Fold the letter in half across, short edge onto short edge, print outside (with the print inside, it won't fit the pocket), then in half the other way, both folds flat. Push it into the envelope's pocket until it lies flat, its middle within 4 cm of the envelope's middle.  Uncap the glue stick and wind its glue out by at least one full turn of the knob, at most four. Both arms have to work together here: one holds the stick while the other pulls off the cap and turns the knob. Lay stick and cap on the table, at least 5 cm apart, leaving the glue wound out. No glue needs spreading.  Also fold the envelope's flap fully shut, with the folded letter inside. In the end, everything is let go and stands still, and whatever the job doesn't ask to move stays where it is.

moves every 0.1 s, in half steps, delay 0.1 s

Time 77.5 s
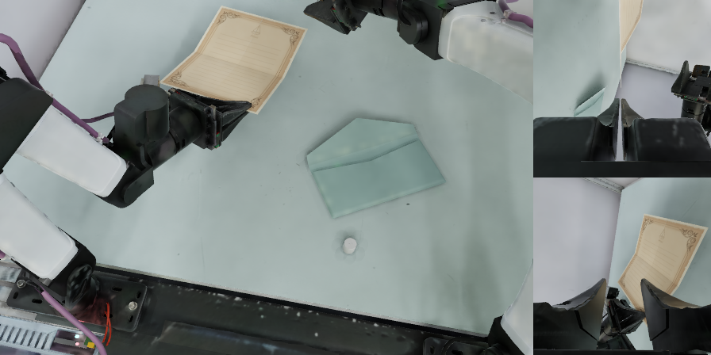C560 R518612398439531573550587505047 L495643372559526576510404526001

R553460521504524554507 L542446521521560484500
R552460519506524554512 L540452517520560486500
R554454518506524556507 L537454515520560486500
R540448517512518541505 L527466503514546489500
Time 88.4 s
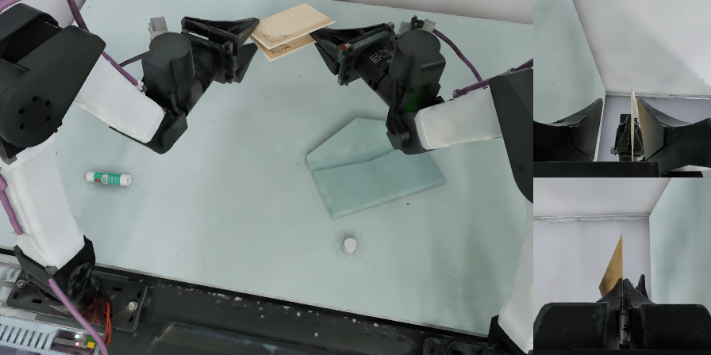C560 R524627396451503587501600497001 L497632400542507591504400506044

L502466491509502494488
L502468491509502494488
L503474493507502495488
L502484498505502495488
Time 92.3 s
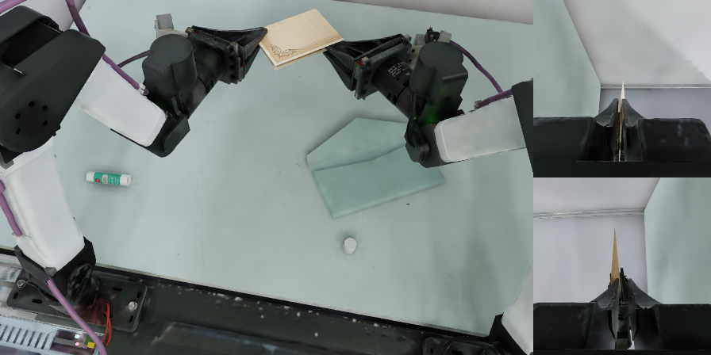C560 R531629389448507585503600494010 L500628397546502589502400501003

R543504457502482455509 L487494508500494498500
R523526451496478446505 L507490495
R517554448487476441508 L516486489501506496500
R519566450483476440505 L514486489501506496500
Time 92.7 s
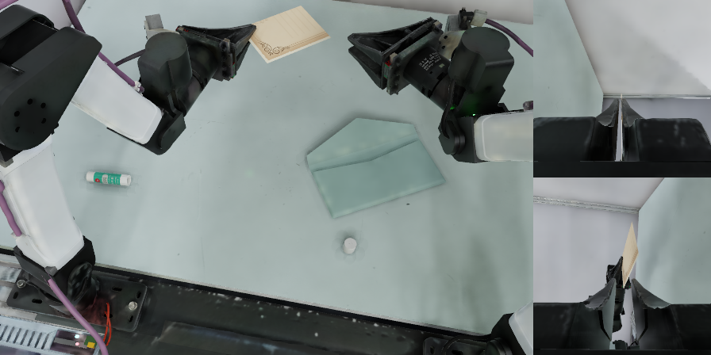C560 R538623384445510583521598502021 L496629400540504592503400503002

R526568452482478438508 L511486492501506496500
R528558454484478438505 L511486492503506495500
R528544454489476439508 L509486494503504495500
R528538454489476439505 L507486495503504495500
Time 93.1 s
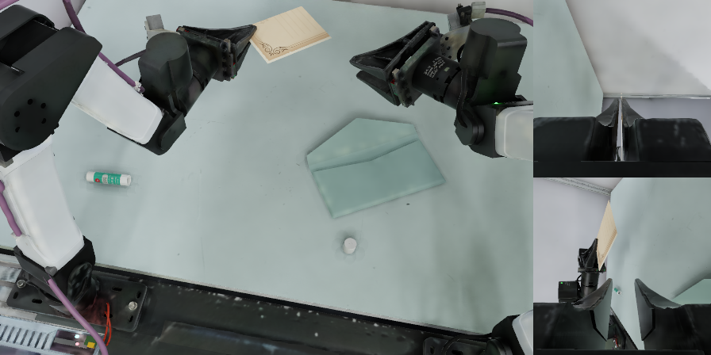C560 R540628377442529576545589500029 L496629400540504591503400503002

R530538454489478443508 L526498477500508502500
R530542456488478445505 L543512459496510511500
R527542460487484454500 L546518453496510513500
R528538462488484456505 L547532446493508520500
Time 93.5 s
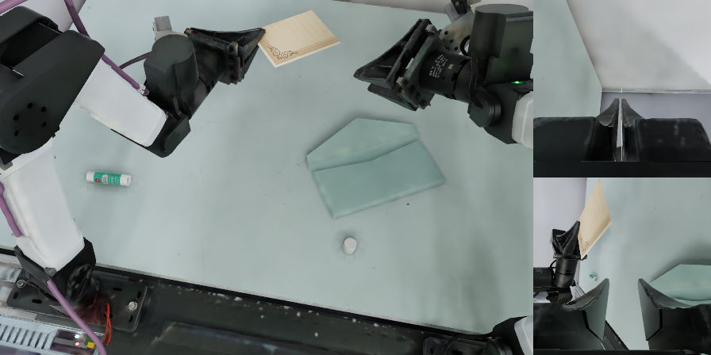C560 R542630371443544569565576505037 L502629396545504589503400503002

R530534462489484453505 L538548450490506524500
R526526467492486459500 L528556456489502527500
R526522465494484456505 L532562451487502529500
R523524461492484455500 L534566451487502531500
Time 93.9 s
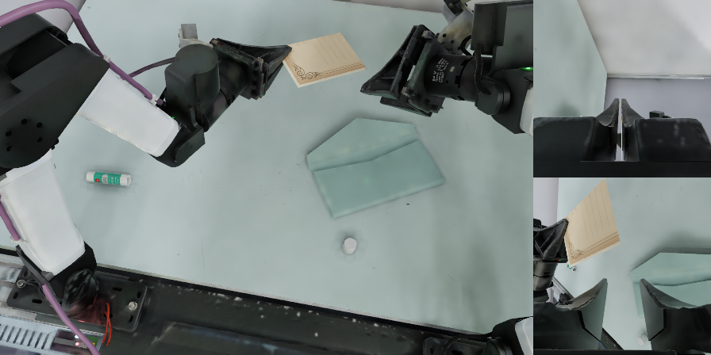C560 R546633367448556565577563508043 L511631388552509585509401505002

R520522464492484459500 L525560459489500528500
R521530459492484455500 L530564466489502528500
R524538455491482451500 L534566477491500528500
R527556446490480445500 L546570494493500528500
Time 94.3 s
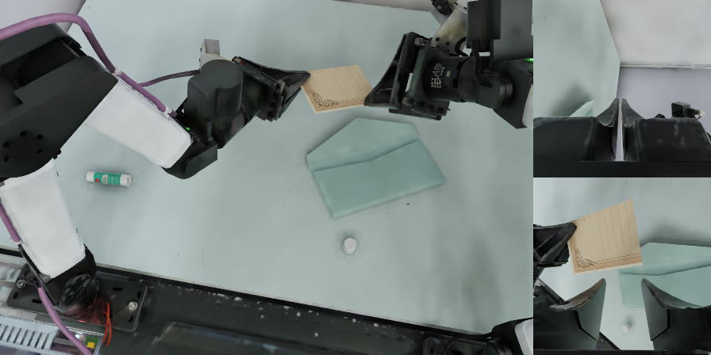C560 R548635363455565561587548513046 L519637380555518581519402509002

R528568444491478441500 L556576506493500528500
R528578444491478443500 L548588519493500526500
R530586442490482447500 L535588524493498526500
R532590443487486452500 L527576523494498521500
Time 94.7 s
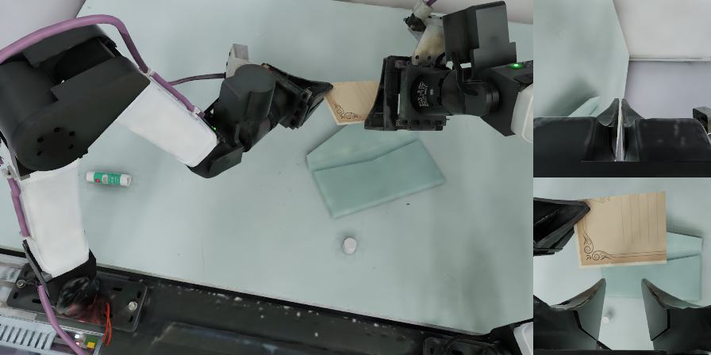C560 R548641357464574556593528522046 L529643379557524579526404510002

R531568458489490463500 L515558515497496517500
R526554467490492469500 L504544509499496514500
R525548469491494473500 L493538507498496513500
R520550468491494473500 L491536508498496513500
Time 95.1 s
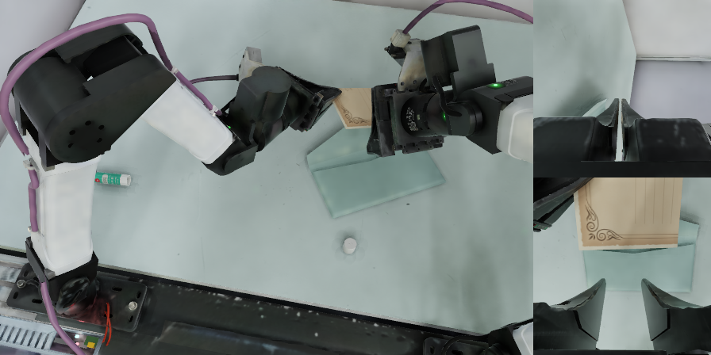C560 R550648353473580554595514527046 L533647381557527578529405512002

R518550468489494476500 L491536508498494513500
R519544472492494479500 L491536508498494513500
R520542476492494481500 L491532508498496511500
R518542476492494481500 L493522505500498508500
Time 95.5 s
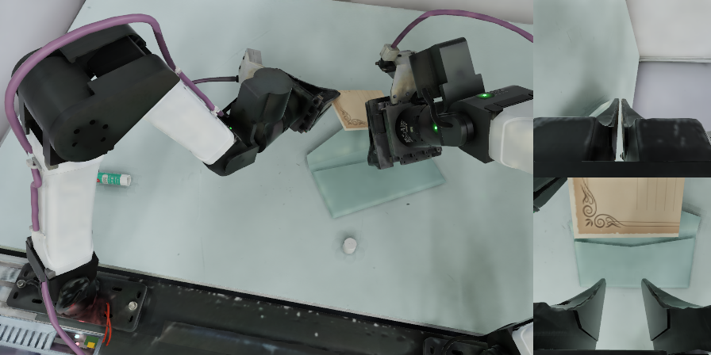C560 R551652350478583552595507529046 L532649381555529579532406512002

R514538479492494481500 L496508503
R513534483495496483500
R513532483493496487500 L500496502
R515530485492498489500
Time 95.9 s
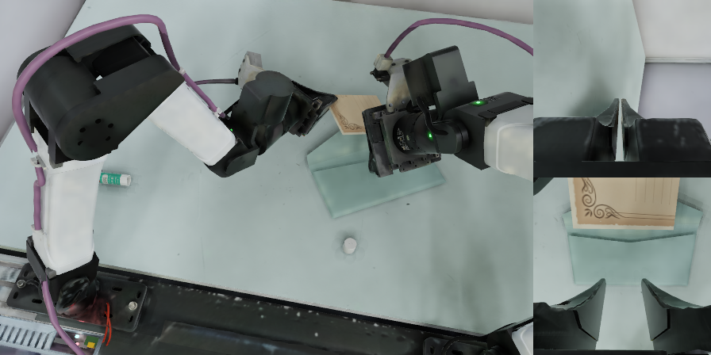C560 R551654348481584551595503531046 L532652381553530579535407513002

R514526487492498489500
R512526490492498491500
R512524488492498491500
R512524488492498491500
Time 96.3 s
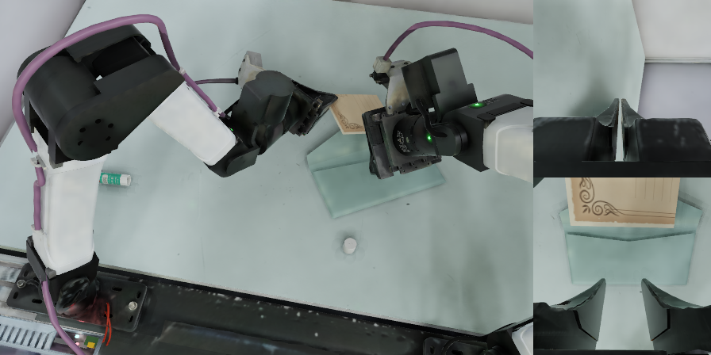C560 R552654348482584551595501532046 L532651381553530579534407512002

R510522488493500493500
R506516491495500495500
R503508493
R501504496
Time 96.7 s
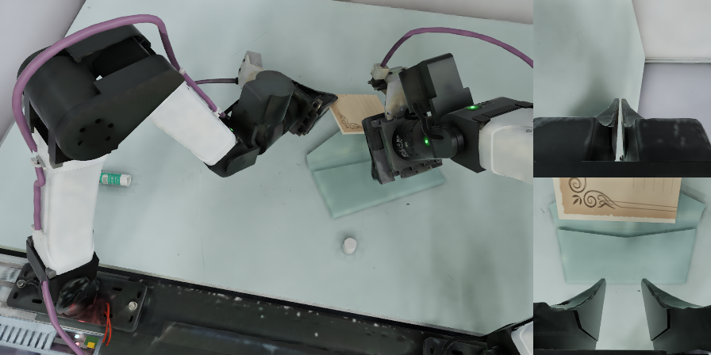C560 R553657347484586549595499532046 L532651381553530579535407512002

hold
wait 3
R502516498 L503510504
R504530497 L507520505500498498500
R504538501 L507530507
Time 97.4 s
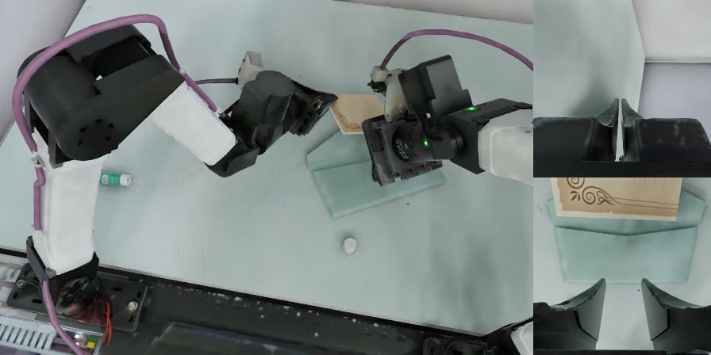C560 R553658346485586548595499532046 L532652381553531579535407513002

R502536510 L509534506
R499524518507500505500 L503526507
R498518523509500504500 L505518507503496495500
R498512523509502504500 L505512507503496493500
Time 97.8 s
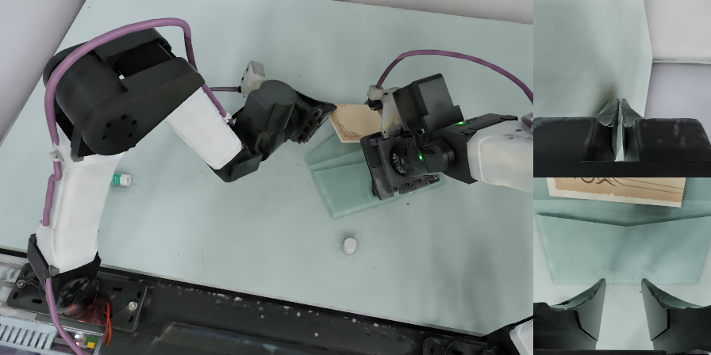C560 R554666344486588545595499532046 L532659382553533578537408514002

R496510521509500504500 L503512507505496493500
R497504519509502504500 L503508506503498493500
R499504514507502505500 L500506502
R500508512505502503500 L498504502
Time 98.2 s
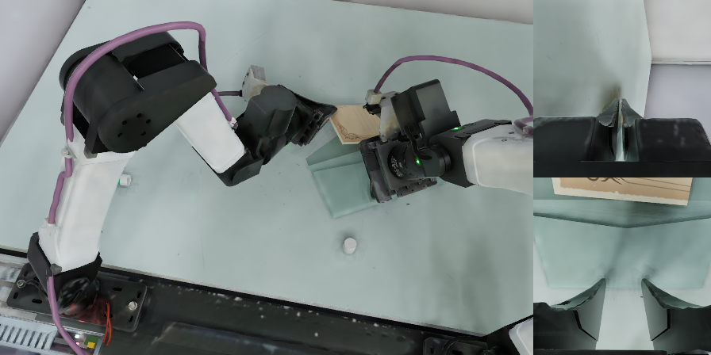C560 R554668344486588545595499533046 L533661383553531579535407513002

R502508512 L498504500
R503512507503502504500 L498504500
R505516503500502502500
R504518499
R504518499 L498502500500498500535
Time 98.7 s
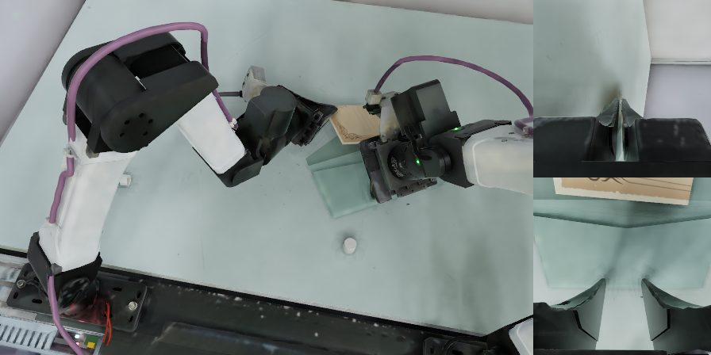C560 R554668344486588545595499533046 L533661383553530579534407513002

R504518501 L498502500500498500535
R504518501 L498502500500498500527
R504518501
R504518501
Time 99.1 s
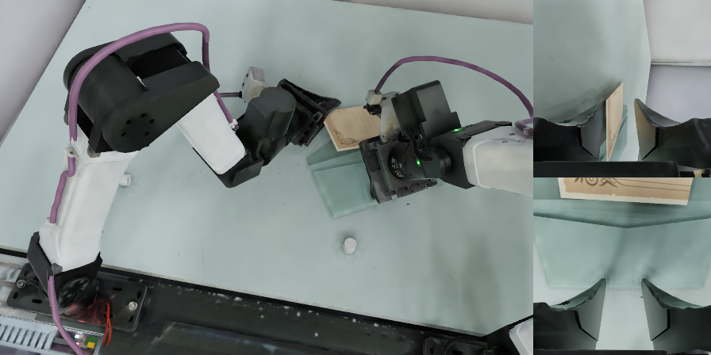C560 R554668344485588546595499533046 L533661383552531580534407513036

R504518501
R504518501
R506518501
R506518501
R504518501
R504518499
R504518501
R504518501
R504518501
R504518501
R506518501
R504518501
R504518501
R504518501
R506518501
R504518501 L485502495
R504518501 L472504491
R504518501 L446504482
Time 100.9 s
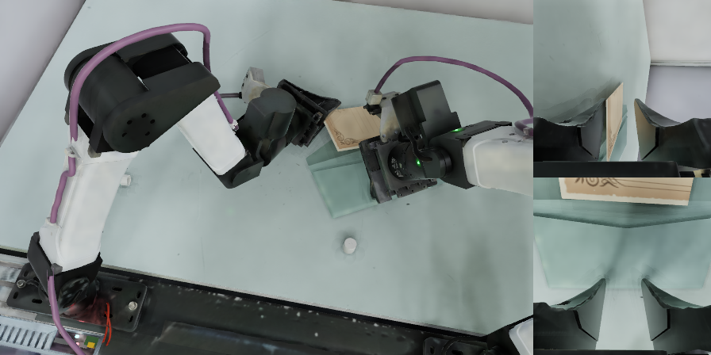C560 R554668344485588546594499533046 L532662382552530580534407513036

R504518501 L427496477
R504518501 L444480484
R504518501 L452450483502504502500
R504518501 L463428476499508506500
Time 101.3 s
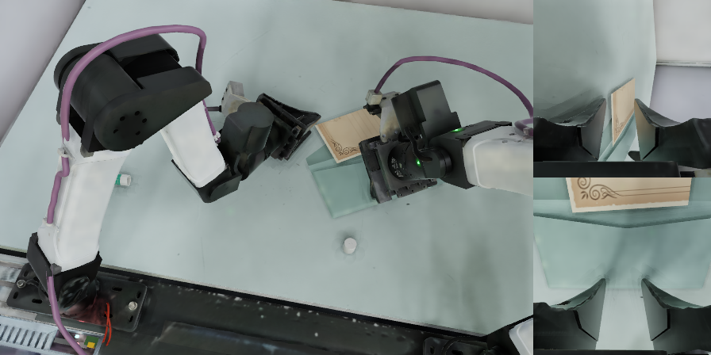C560 R554668344485588546594499533046 L523665378551533580535408516036

R506518501 L473430477499508506500
R506518501 L488442459496510513494
R506518501 L499478441488512523494
R502512500 L507518415482514532488
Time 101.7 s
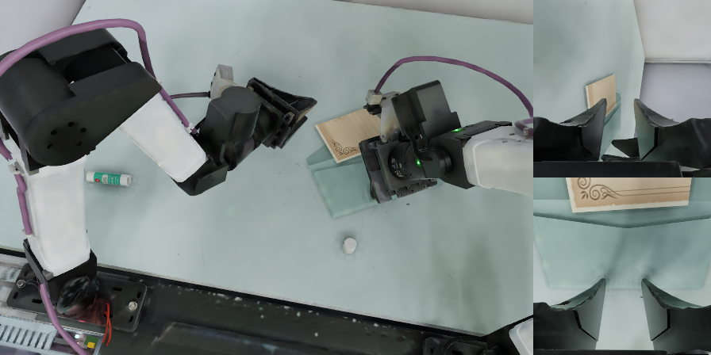C560 R554668344485588546594499533046 L520652374553532579535407514031

R500504500500500500500 L516526401482514532488
R498500500 L512532412483508530491
R497494507504500501500 L505540420483504530488
R495488515507500503500 L504534424485500527491
